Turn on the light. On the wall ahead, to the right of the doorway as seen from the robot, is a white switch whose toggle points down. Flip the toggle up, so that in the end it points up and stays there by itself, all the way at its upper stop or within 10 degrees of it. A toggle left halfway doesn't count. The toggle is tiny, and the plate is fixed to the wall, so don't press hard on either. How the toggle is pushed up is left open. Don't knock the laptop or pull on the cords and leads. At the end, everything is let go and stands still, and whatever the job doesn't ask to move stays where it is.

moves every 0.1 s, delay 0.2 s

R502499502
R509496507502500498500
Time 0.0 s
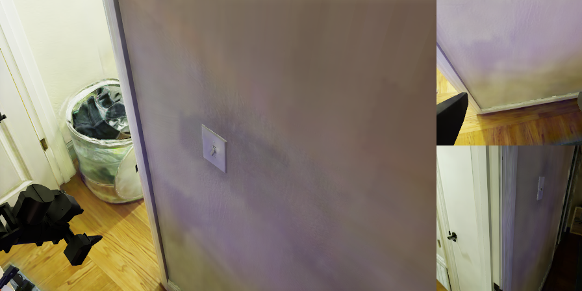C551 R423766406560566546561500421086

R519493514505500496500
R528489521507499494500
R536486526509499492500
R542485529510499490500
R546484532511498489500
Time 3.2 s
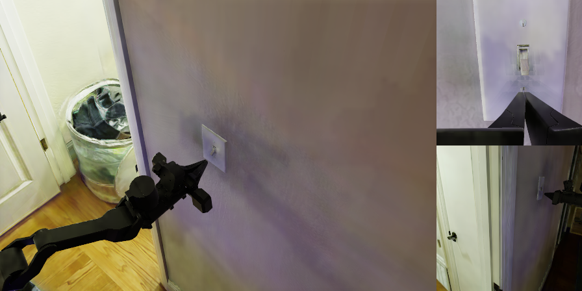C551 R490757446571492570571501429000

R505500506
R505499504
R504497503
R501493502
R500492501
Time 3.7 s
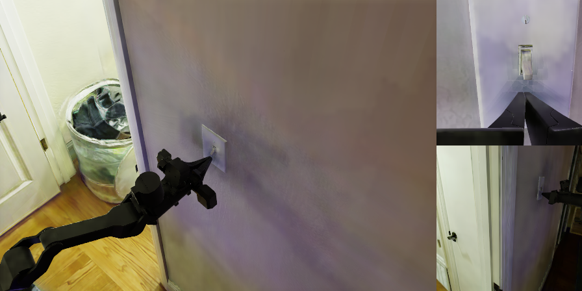C551 R492757449571492570571501429000

R499491499
R498492498
R497490497
R496487497
R497489498
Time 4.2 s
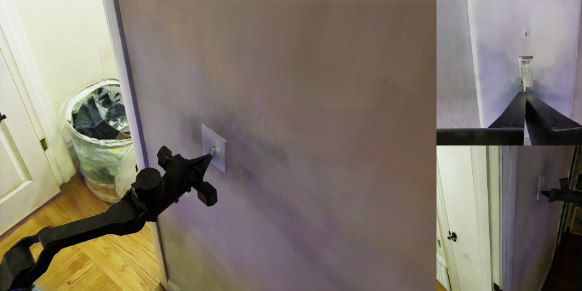C551 R492755449571494570571502429000

R498492499
R498495500
hold
hold
hold
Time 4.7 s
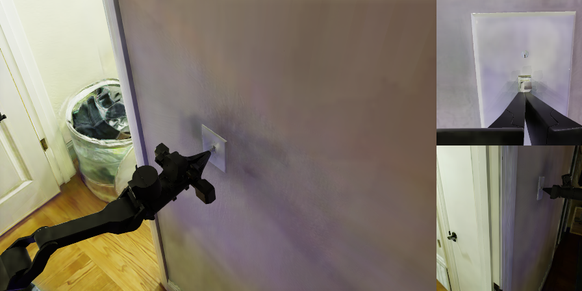C551 R492751448571492570571501429000

hold
R498500498
R494500496
R490495490500500500540
R486487485500500500540
R482482482500500500540
R481482481500500500540
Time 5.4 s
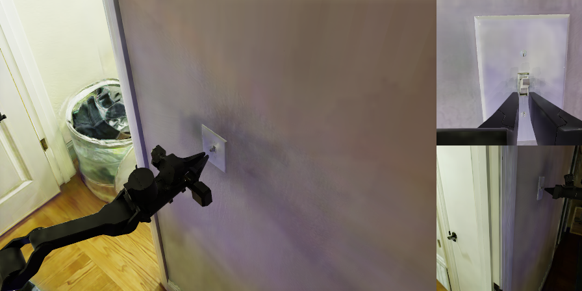C551 R489749445571492570570501429019

R484485483500500500539
R486487486500500500527
R490492491500500500506
R494494494
R497498498
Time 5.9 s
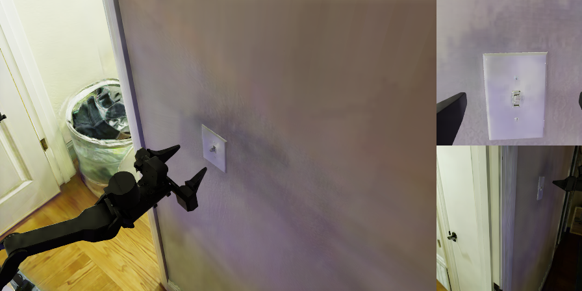C551 R482741436571492570570501429087

hold
hold
hold
hold
hold
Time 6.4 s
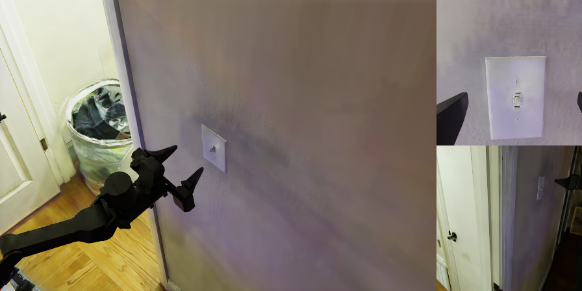C551 R480740436571492570570501429086

hold
hold
hold
hold
hold
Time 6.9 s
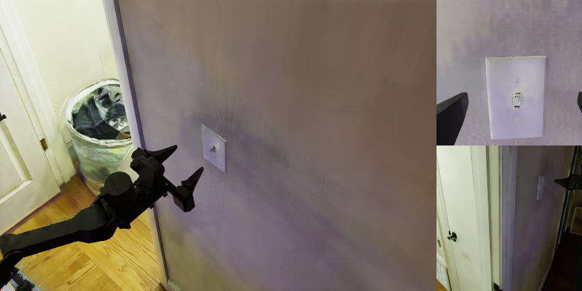C551 R480740436571492570570501429086

hold
hold
hold
hold
hold
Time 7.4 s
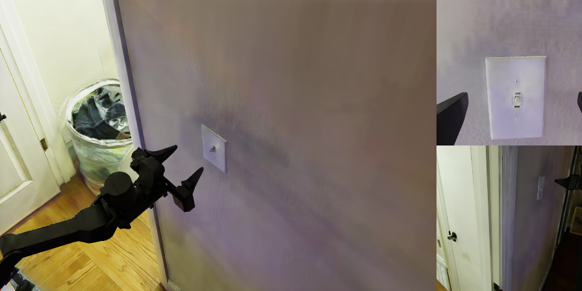C551 R480740436571492570570501429086

done
